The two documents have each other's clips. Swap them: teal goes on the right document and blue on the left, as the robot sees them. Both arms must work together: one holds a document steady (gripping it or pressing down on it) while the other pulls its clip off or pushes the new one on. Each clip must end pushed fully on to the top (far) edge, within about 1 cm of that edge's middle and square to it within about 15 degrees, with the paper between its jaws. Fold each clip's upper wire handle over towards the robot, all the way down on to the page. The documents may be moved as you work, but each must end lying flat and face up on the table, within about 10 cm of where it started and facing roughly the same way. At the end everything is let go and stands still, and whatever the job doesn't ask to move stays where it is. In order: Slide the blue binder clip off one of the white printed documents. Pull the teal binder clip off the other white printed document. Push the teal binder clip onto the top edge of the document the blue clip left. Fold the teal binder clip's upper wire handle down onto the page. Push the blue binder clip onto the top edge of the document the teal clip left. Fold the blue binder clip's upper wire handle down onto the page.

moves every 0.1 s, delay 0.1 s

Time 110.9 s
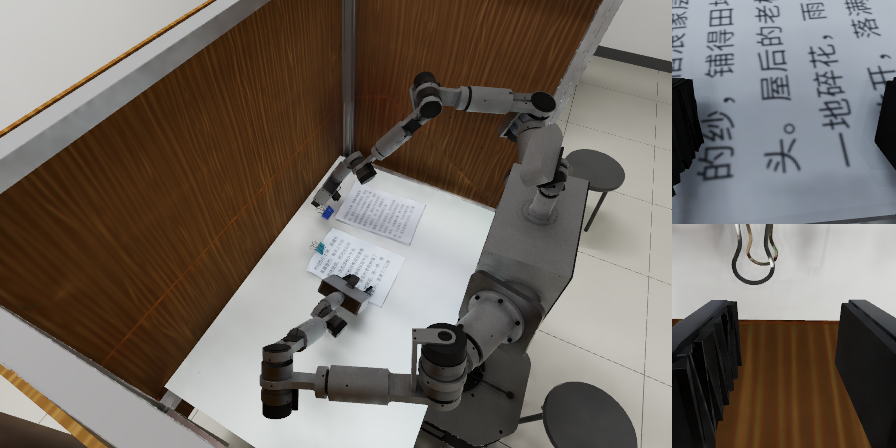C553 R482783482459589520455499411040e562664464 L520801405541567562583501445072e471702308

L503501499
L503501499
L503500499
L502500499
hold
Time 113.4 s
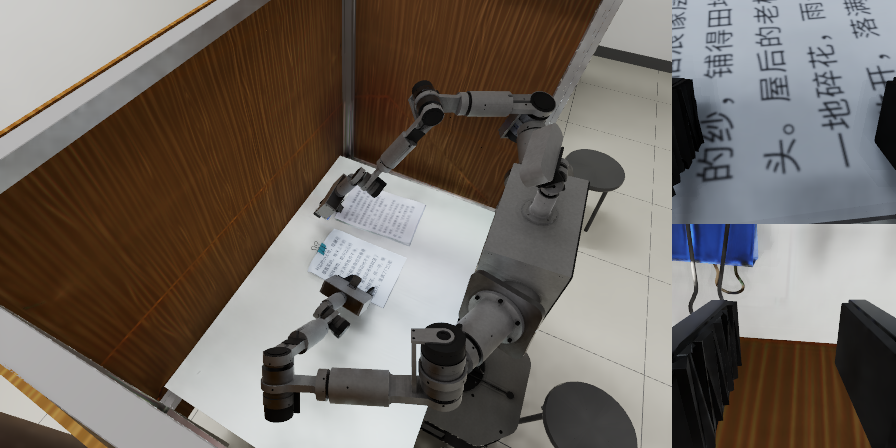C553 R484786470457586526458506410040e562666458 L521801404541567562583501445072e471704307

R501503471502497504500e501505490
R500502469501496505500e502505490
R500502468501496505500e502505490
R500502468500496505500e501505491
R500501469499496504500e502504492
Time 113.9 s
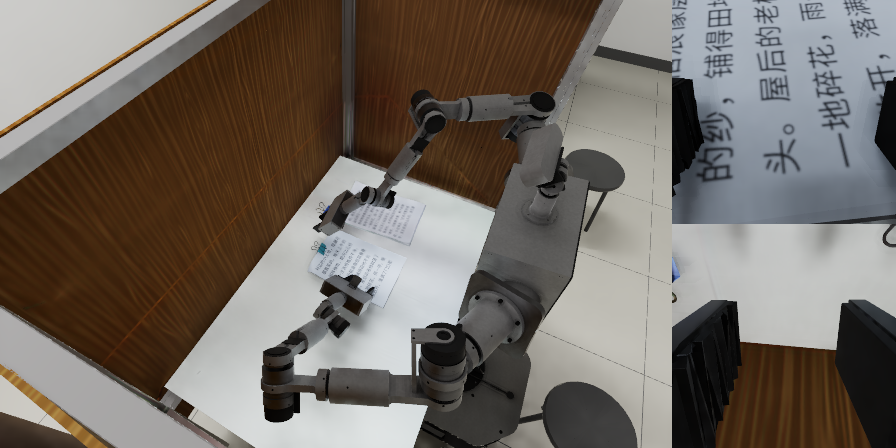C553 R484787453447581525463504407040e563668453 L521801404541567562583501445072e471704307

R500500472499496504500e502503493
R501501476498497504500e501503494
R501501482499498503500e501502495
R500500490e501501497
R501500496e500500499
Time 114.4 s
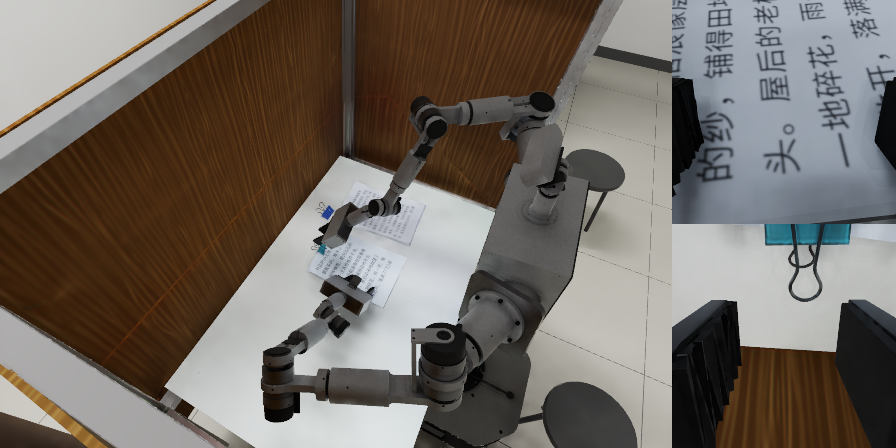C553 R485787442442579521467500406040e563670450 L521801404541567562583501445072e471704307

hold
hold
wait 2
R496507500e498508502
R487521501e495526504
R483532502e494539504
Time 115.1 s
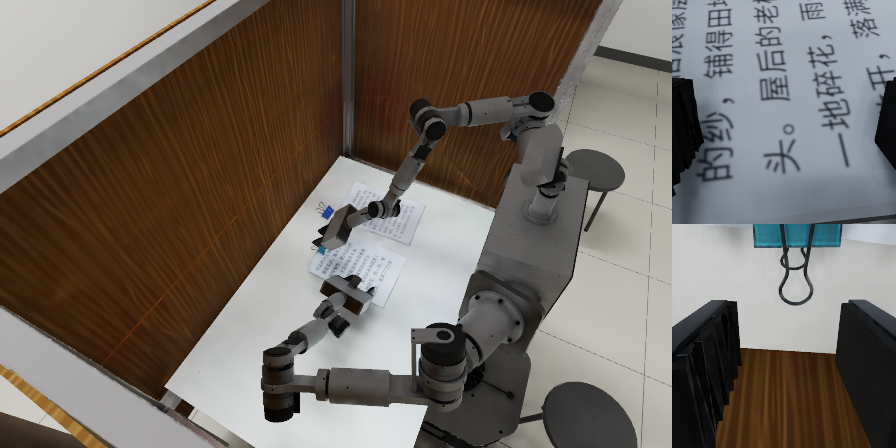C553 R481790442441578521467500405040e563674451 L521801404541567562583501445072e471704307

R489529503e496533503
R498514502e499515502
R501504501
hold
hold
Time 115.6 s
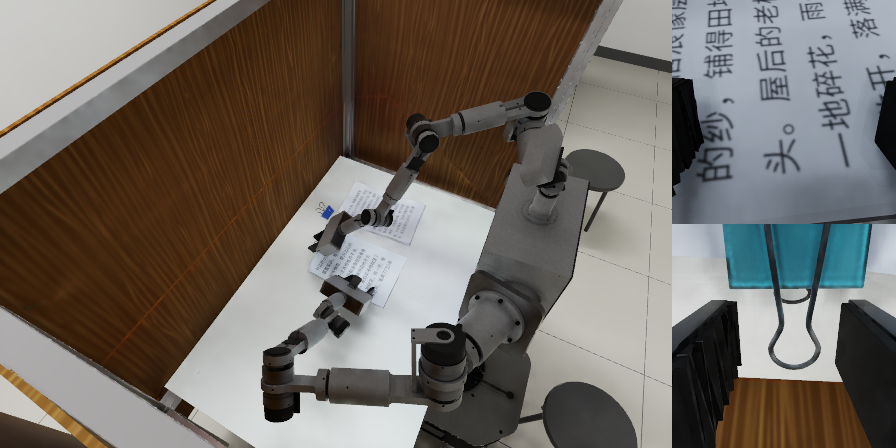C553 R479798443442579521467501406040e561683452 L521801404541567562583501445072e471704307

hold
R500500500500500500495
R500500500500500500495
R500500500500500500495
R500500500500500500495
R500500500500500500495
R500500500500500500495
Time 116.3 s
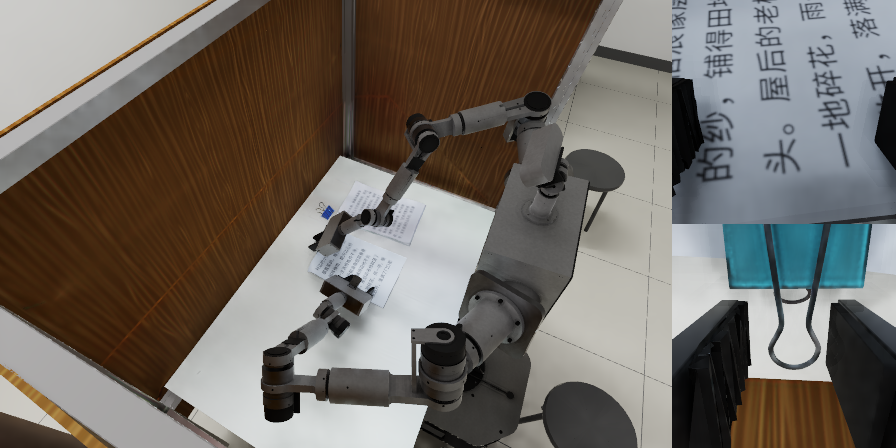C553 R479798443442579521467501406030e561683452 L521801404541567562583501445072e471704307

R500500500500500500495
R500500500500500500495
R500499500500500500495
R500500500500500500495
R500500500500500500495
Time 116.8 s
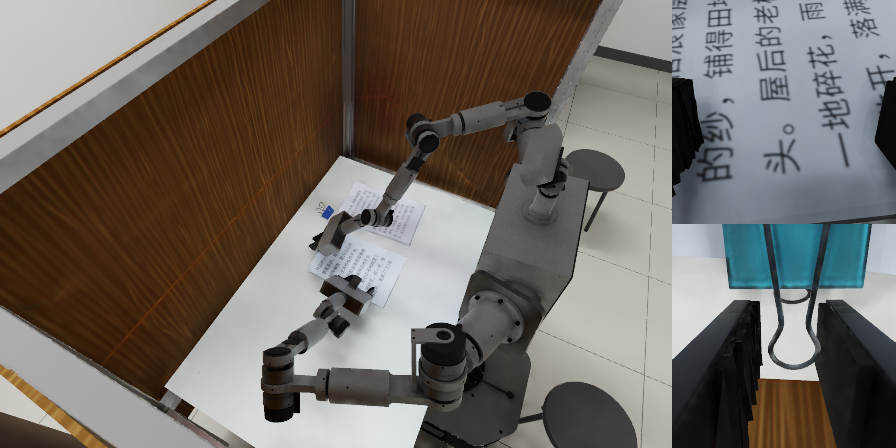C553 R479798443442579521467501406021e561683452 L521801404541567562583501445072e471704307

R500500500500500500495
R500500500500500500495
R500500500500500500495
R500500500500500500495
R500500500500500500495
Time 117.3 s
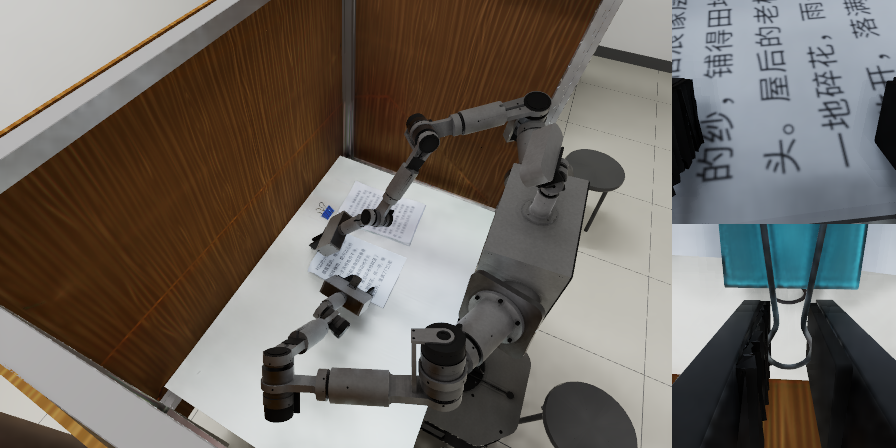C553 R479798443442579521467501406015e561683452 L521801404541567562583501445072e471704307

R500500500500500500495
R500500500500500500509
hold
hold
hold
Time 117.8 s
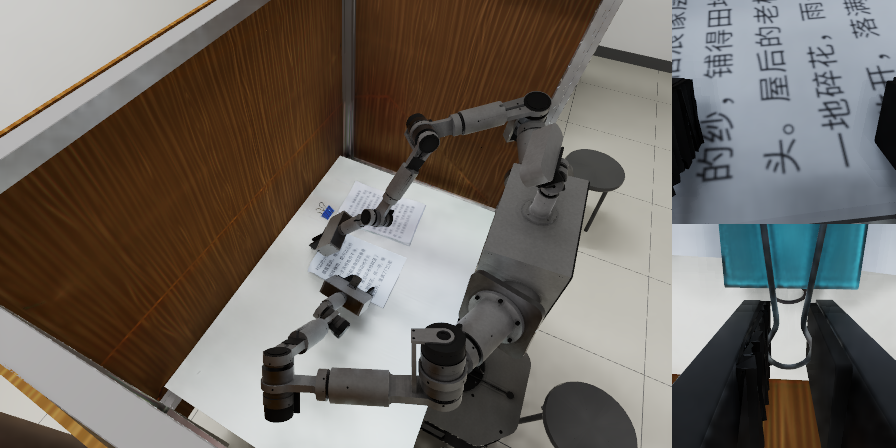C553 R479798443442579521467501406015e561684452 L521801404541567562583501445072e471704307

hold
R495500502500501500500
R491500504 L500501500
R490500505499502500500
R489500505499503500500
R489500505e497512511
R491500505500502500500e497512511
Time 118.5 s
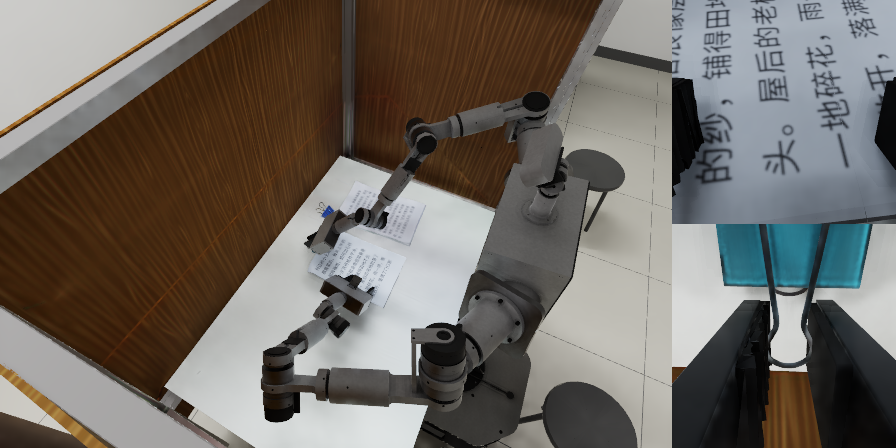C553 R473797445442579522464500407015e561685454 L521801404541567562583501445072e471703307

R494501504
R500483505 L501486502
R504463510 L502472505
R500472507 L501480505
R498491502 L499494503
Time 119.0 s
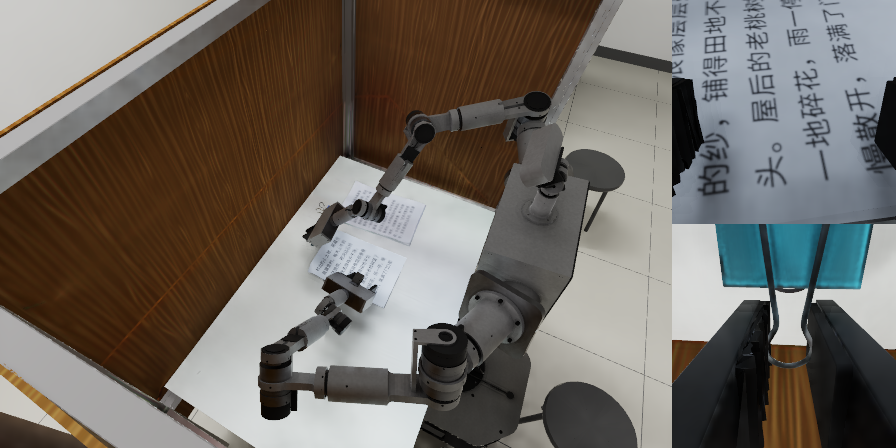C553 R472787449442578523463500407015e559681458 L523795405541567562583501444072e471700307

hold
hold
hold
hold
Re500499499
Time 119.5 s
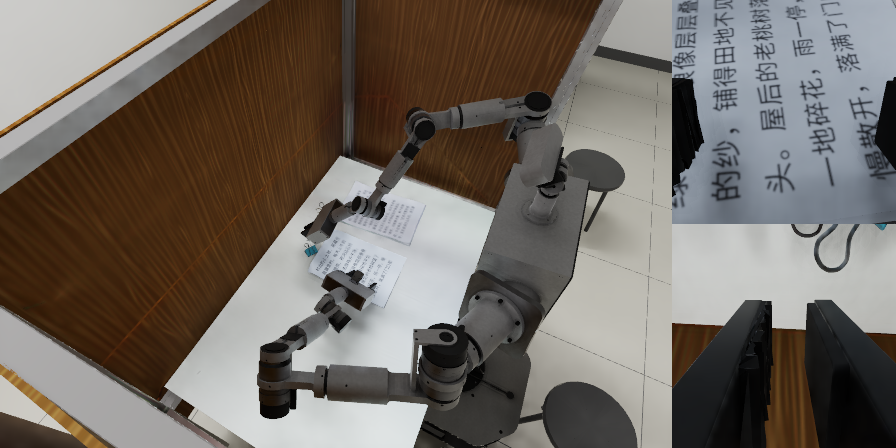C553 R472788449442578523463500407014e560678458 L523795405541567561583501444072e470699307

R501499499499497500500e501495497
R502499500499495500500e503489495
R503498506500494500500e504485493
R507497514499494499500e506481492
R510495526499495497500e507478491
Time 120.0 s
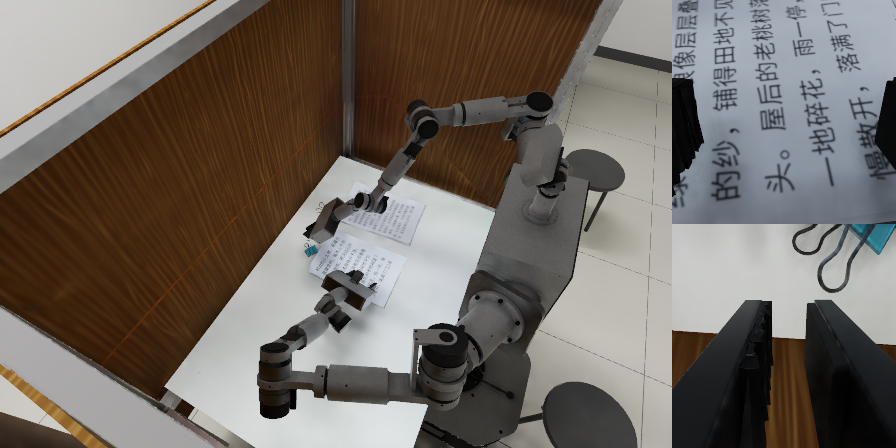C553 R475789450442580515471497404014e561673456 L523795405541567561583501444072e470699307

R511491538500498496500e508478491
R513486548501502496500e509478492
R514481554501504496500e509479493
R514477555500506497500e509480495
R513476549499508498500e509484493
